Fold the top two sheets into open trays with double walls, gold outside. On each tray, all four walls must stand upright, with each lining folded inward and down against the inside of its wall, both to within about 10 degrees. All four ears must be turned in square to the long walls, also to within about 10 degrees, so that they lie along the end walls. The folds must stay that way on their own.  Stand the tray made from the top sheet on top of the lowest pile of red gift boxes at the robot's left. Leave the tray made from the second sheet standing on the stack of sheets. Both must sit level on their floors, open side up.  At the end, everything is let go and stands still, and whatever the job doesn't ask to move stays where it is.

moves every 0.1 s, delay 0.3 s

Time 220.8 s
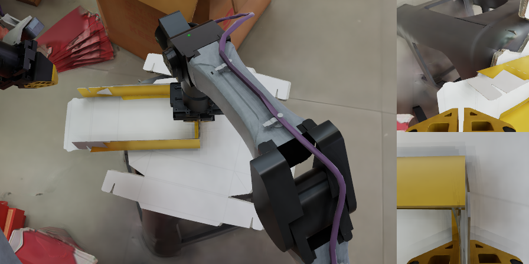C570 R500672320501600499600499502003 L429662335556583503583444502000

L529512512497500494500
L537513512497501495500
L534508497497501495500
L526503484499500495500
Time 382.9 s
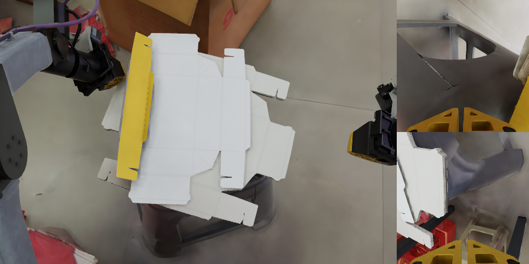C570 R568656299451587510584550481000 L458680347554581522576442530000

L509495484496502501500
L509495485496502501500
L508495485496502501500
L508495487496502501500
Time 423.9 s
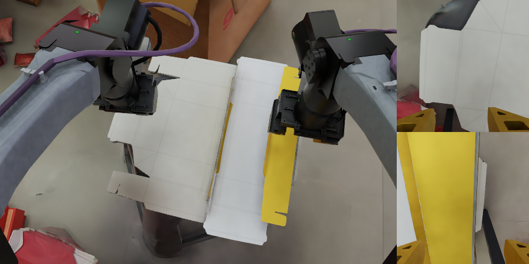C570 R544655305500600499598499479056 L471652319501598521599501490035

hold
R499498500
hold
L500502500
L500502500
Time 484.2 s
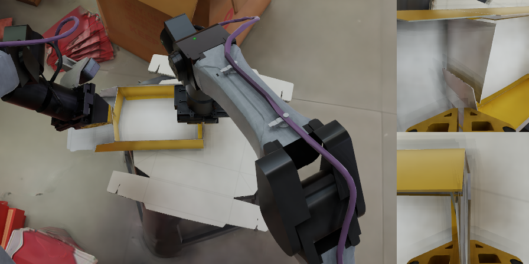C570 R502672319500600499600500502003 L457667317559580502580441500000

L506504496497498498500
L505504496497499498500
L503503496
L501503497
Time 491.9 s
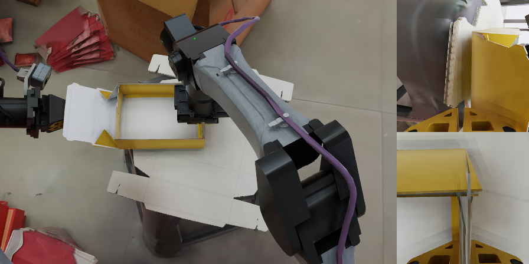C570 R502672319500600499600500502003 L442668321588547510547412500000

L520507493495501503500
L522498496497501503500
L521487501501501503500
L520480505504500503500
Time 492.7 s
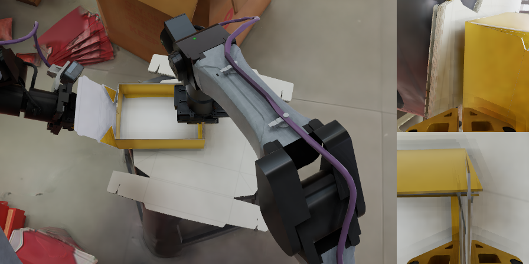C570 R502672319500600499600500502003 L454668319585553500553415505000

L494457501
L496455500
L498457499
L503468497
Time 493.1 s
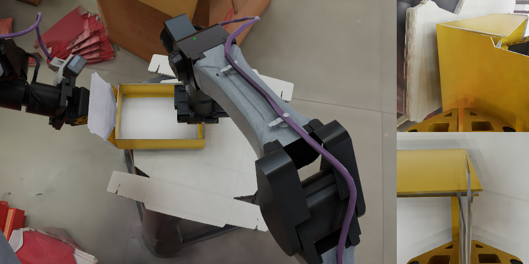C570 R502672319500600499600500502003 L455662320584554501554416504000

L506478496
L514486497
L520489499
L527493499
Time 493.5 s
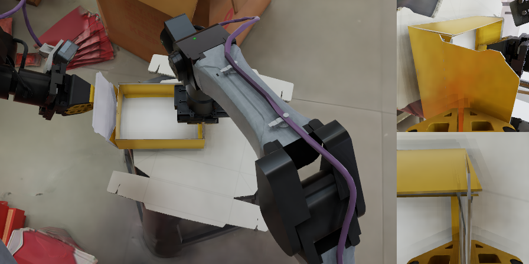C570 R502672319500600499600500502003 L455653320584554502554416504000

L529497501
L524503504504500499500
L518506506505499499500
L514507507505499499500
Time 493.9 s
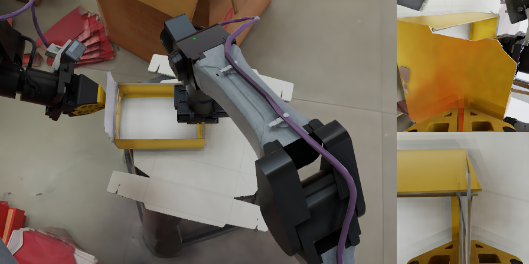C570 R502672319500600499600500502003 L461653319584554499554416506000

L510503507505499500500
L509502506506500500500
L508503505506500499500
L508505504505500499500
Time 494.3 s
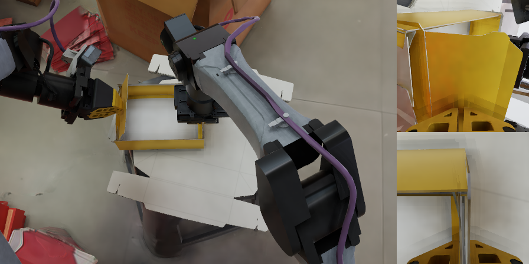C570 R502672319500600499600500502003 L465656319584554499554416507000

L508505504505500499500
L509506504505500499500
L508505503505501499500
L507504503505501500500
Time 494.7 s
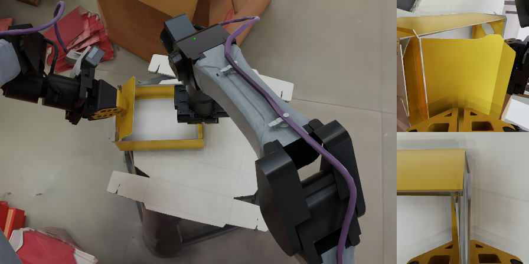C570 R502672319500600499600500502003 L466657319584554500554416507000

L505502503504501500500
L505502503504501500500
L504501502504501500500
L504501502504501500500
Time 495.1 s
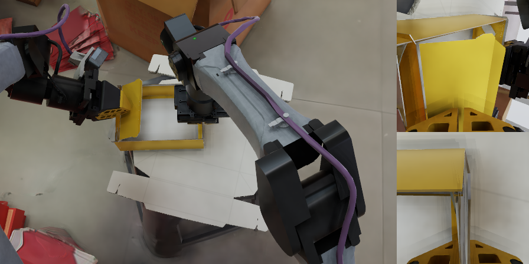C570 R502672319500600499600500502003 L467658320584554501554416506000

L503501502503500500500
L502500502
L501498501
L500497501
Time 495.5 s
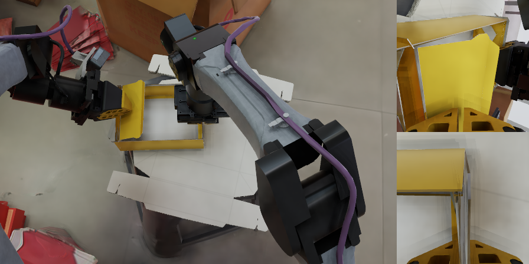C570 R502672319500600499600500502003 L468659320584554501554416505000

L500496501
L500496500
L499497500
L499498500
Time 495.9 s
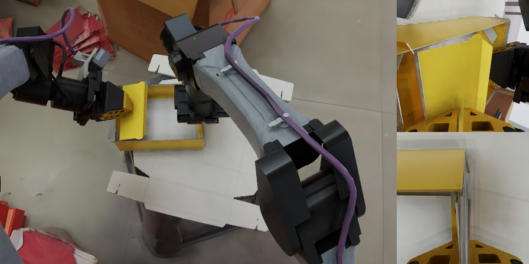C570 R502672319500600499600500502003 L468660320584554502554416504000

hold
hold
hold
R500500500500500500535 L493493499
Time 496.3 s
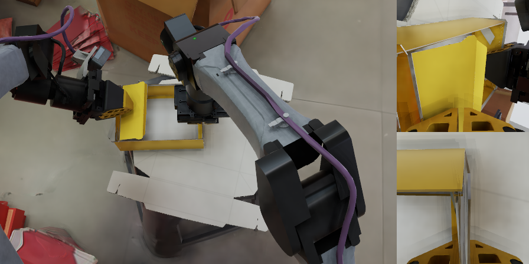C570 R502672319500600499600500502003 L468659320584554502554416503000

R500500500500500500535 L487486499
R500496500500500500524 L485484498498502503514
R500492500 L483482499498503507507
R500480500 L485487498497504511506
R500469499 L486494494494505515500
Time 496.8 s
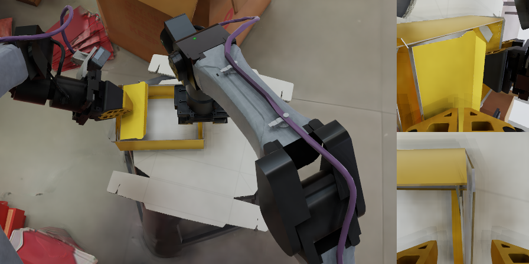C570 R502672319500600499600500502037 L467657320584554502554416504002

R501458498 L486497492493505518507
R503454494499500500500 L486498492493505520505
R505457492500500500500 L485498492493505520508
R506462489500500500500 L487497492492505521505
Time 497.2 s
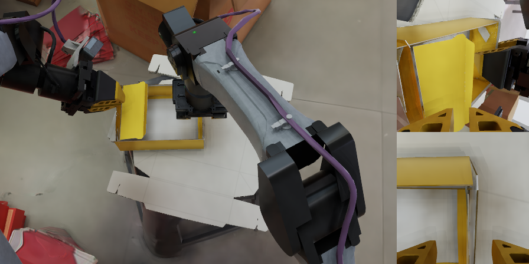C570 R501666321499600502600501502037 L464654322579561499561421504009

R506469489 L487496492493504521508
R504473493502501501500 L486497492493502522505
R516478487503501501500 L487498491493501520508
R528482480503502501500 L488497493494501519505
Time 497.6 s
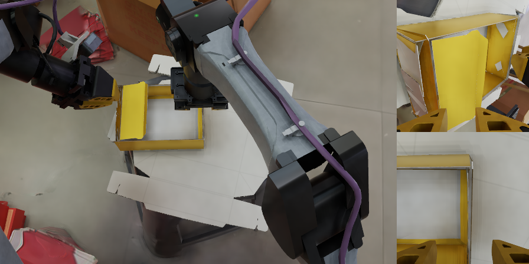C570 R501657320498600503600502502037 L461653322567574495574433502019

R535485477504502502500 L489496495495501517500
R537485485507502503506 L490497495496500517505
R538488489509502503506 L491497495496500517505
R535492489509501503500 L492496495497500517500
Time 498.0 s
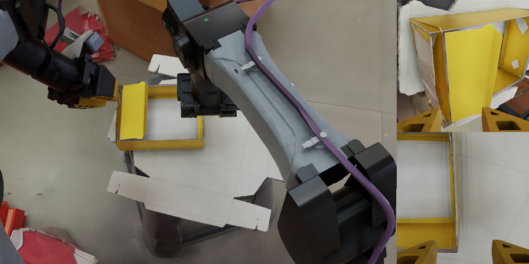C570 R507653312499600501600501501037 L460653321556583491583444503026

R535493487509500502500 L494497497497500517505
R535492487509500502500 L495497497498499517505
R535492488509500501500 L495497498499499517500
R536492487509500501507 L495498499499499517506
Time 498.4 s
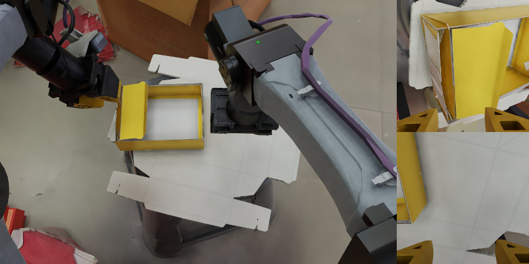C570 R520651305498600506600503497043 L460653320545588489589455503033

R537493486508500500507 L494499500500499517506
R538494485508500499500 L494500501501498517500
R538494485508500499500 L494499502502498517505
R539495484508500498500 L494498504503498517505
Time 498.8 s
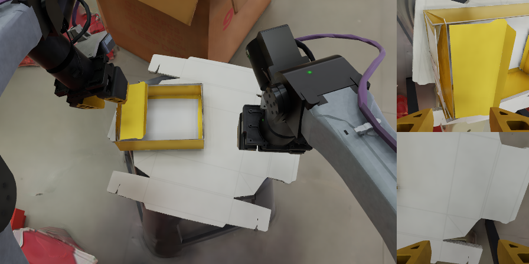C570 R531649298496599512600504495049 L462653319535593488594465502041

R538495484507500498500 L493500505504498517500
R538496484507500498507 L493501505504498517505
R538496484507499497507 L493502506505498517505
R536497483506499497500 L493502506505497516500
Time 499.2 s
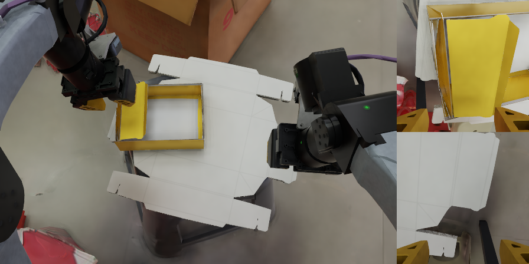C570 R544647291497598517600504492049 L463653318524596489597476502045

R525498489505498497500 L492502506505497514500
R520498492504498498500 L491503505504497513506
R518500493504498498500 L490502505504498512506
R519500492504499498500 L491502505504498511500
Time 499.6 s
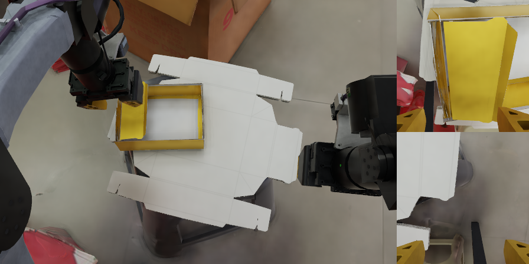C570 R555646285499598522599503489056 L465653319515598492599485502050

R516499493504498498500 L491502505504498511500
R513499495503498498500 L492501505504498510500
R511500496503498498500 L492501505504499509500
R510501496502498499500 L492501505504499509500
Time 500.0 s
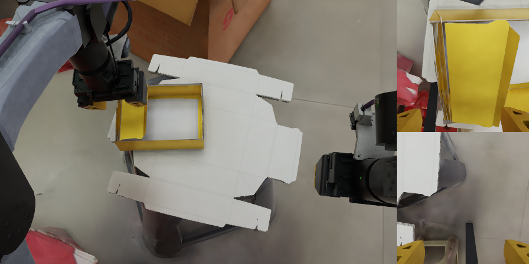C570 R560645282501597524599501489056 L465654319510599493600490503055

R509501496503499499500 L491501505503499509500
R509500496503499499500 L491501505503499509500
R507501496 L492501505503499508500
R505500499 L492500505503499508500
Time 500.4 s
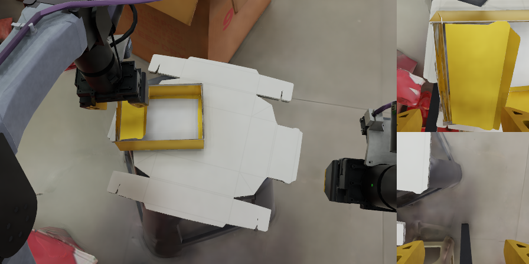C570 R563645280503597525599500489056 L466654319507600494600493503055

R502501500 L493500504503499506500
L495500503502499504500
L496500502
hold
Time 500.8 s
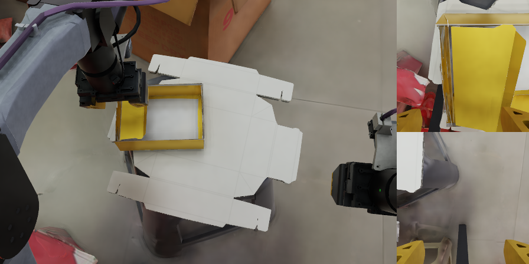C570 R565645279503597526599499489056 L464654320502600496600499503055

hold
hold
hold
hold
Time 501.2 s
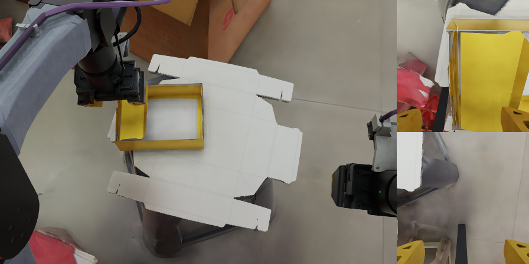C570 R565645279503596526599499490056 L463654320499600497600501504055

hold
hold
hold
L501509500500500500505
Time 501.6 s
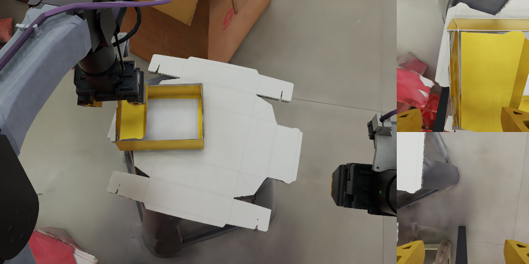C570 R565645280503596527600500490056 L463654320499600497600501504055

L501518500500500500505
L501526500
L502528502
L502528505
L502527506
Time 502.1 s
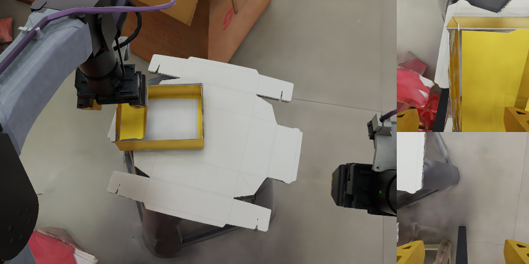C570 R565645280503596527600500490056 L463658319499600496600501504060

L502526505
L503525504
L503525503
L503525502
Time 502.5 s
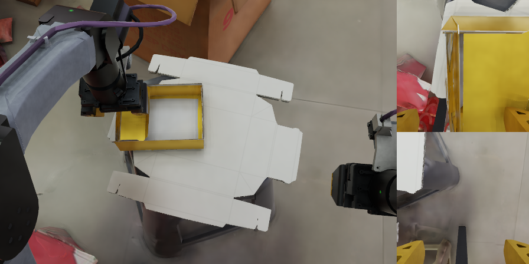C570 R565645280503596527600500490056 L463663319499600498600501504060

L503525501497500500500
L503526500496500500500
L504528499496501501500
L504529497495501501500
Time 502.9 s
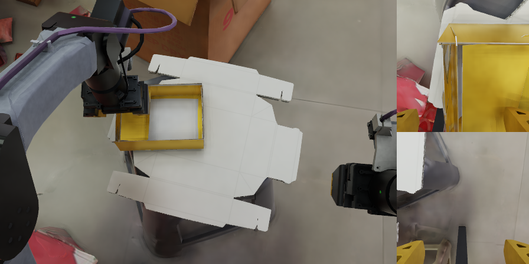C570 R565645280503596527600500490056 L463665320500600501600500504060

L503527497495501501500
L502524497495500501500
L501522497495500501500
L501521497495500501500
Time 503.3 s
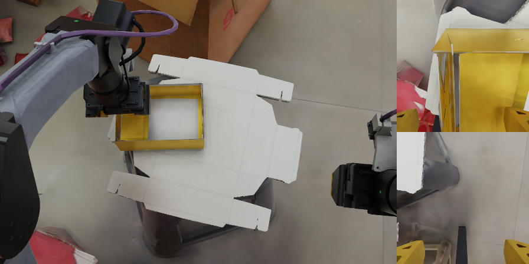C570 R565645280503596527600500490056 L464667320500600502600500504060

L501521496495500501500
L501521496495500501500
L501519496495500501500
L501512496496500500500
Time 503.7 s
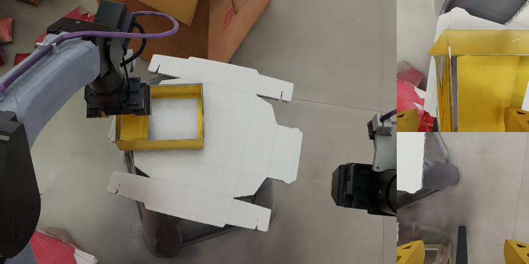C570 R565645280503596527600500490056 L464668321500600502600500504060

L501504498
hold
hold
hold
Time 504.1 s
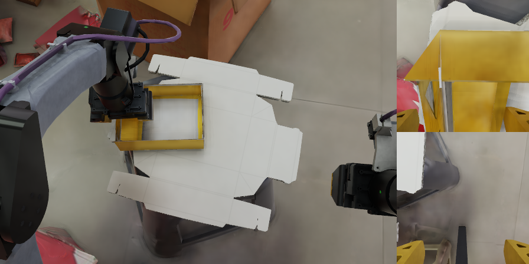C570 R565645280503596527600500490056 L464673320499600498600501504060

L498499500500500500485
L494499500500500500485
L492499499500501500492
L490499499500501500481
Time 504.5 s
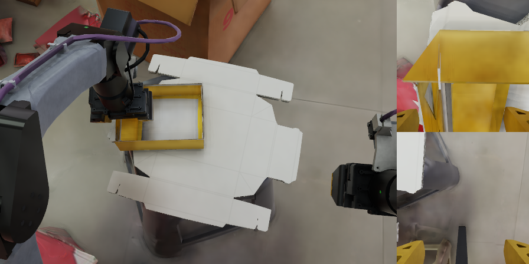C570 R565645280503596527600500490056 L464673320499600498600501504053

L489499499500501500481
L489498499500501500490
L490497501501501500483
L492497501501502500483
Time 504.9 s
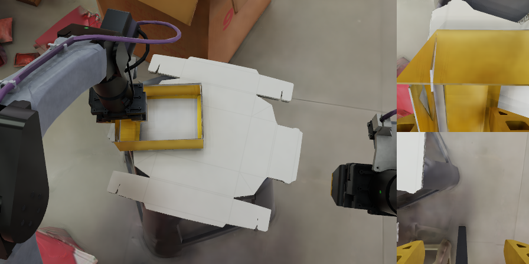C570 R565645280503596527600500490056 L464673319499600497600501504027

L493497501501502500480
L495496501501502500489
L495496501
L495496501
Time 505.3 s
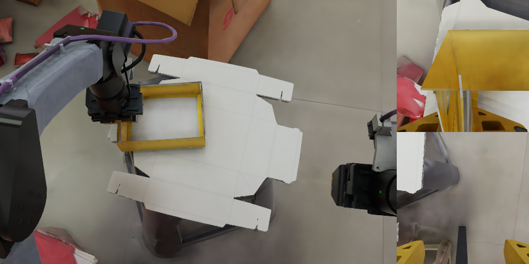C570 R565645280503596527600500490056 L462673319499600497600501505003

L496496501
L497496501
L499496500
L499496500
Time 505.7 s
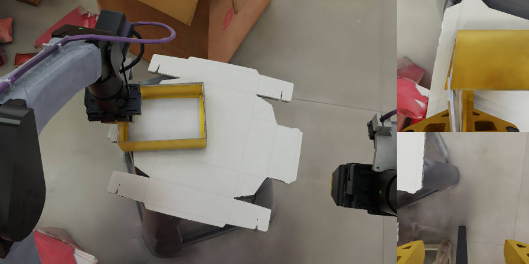C570 R565645280503596527600500490056 L462673319499600497600501503003

L499496500
L499497500
L499497500
L500497501
L500497501
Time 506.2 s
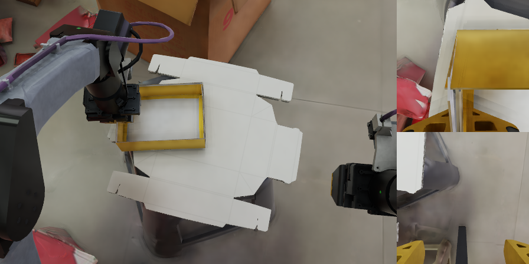C570 R565645280503596527600500490056 L461673319499600497600501503003

L500497501
L500497501
L501497501
L501498501
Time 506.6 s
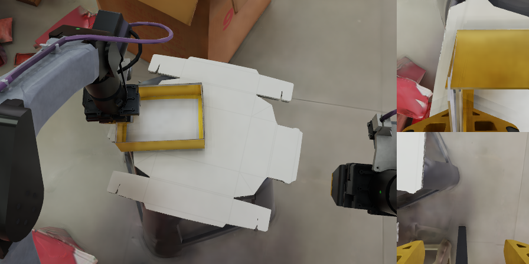C570 R565645280503596527600500490056 L461673319499600497600501503003

hold
hold
L502495500
L504491499
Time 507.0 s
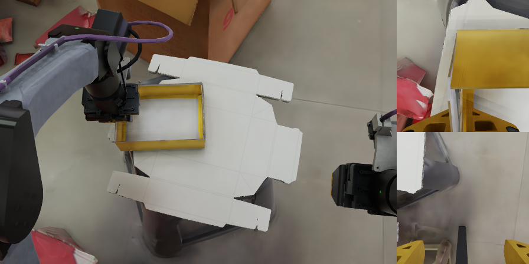C570 R565645280503596527600500490056 L461673319499600497600501503003

L511491497
L517491494
L530493490
L538495486
L532497487
L526499487498497500497
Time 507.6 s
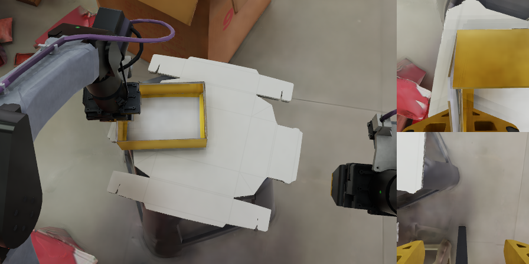C570 R565645280503596527600500490056 L464671319499600499600501503003

L521500487497496500497
L520500487497497500497
L519500487497497500497
L516500489498498500497
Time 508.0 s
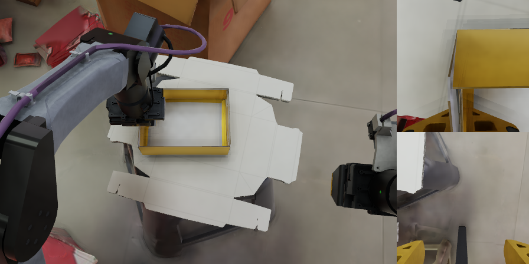C570 R565645280503596527600500490056 L474670316499600500600501501003

L512501490498497500497
L510502491498498500497
L510503491498498500497
L510504491
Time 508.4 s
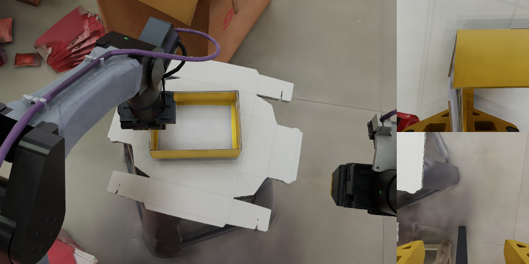C570 R565645280503596527600500490056 L478670314499600499600501502003

L508506492
L505509494
L504508495
L504508497
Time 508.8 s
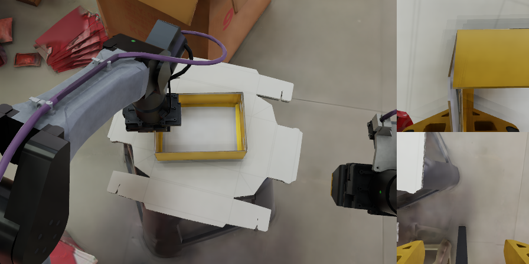C570 R565645280503596527600500490056 L481670313499600499600501502003

L505506498
L505506498
L505506498
L505506498
